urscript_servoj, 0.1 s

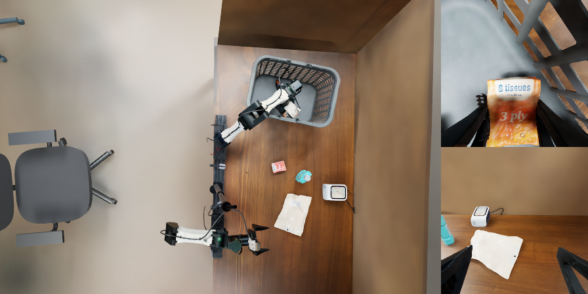R joints -5 2 0 -1 -9 1, 248 -247 185, 100 7 -6, 7 -100 -3, 104. L joints 38 121 88 -59 24 83, 351 438 59, 25 -34 -91, -72 -70 7, 52. Camera -56 186 2009, 3 2 -100, 100 3 3
servoj([-0.0858, 0.0316, -0.0059, -0.0230, -0.1552, 0.0089]) # right
rq_move(1) # right
servoj([0.6638, 2.1138, 1.5432, -1.0290, 0.4213, 1.4567]) # left
rq_move(128) # left

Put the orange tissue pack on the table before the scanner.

servoj([0.6873, 2.0271, 1.7335, -1.2191, 0.4412, 1.4641]) # left
rq_move(146) # left
